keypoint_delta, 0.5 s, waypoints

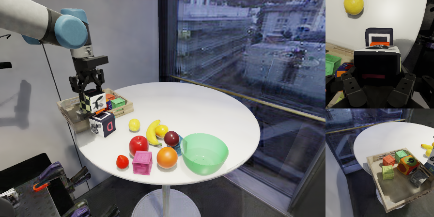R -292 284 635, 0 100 0, -51 0 -86, 68. Camera 452, 0 48 88, 100 0 0

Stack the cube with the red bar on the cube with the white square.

R519503487480499466521499534
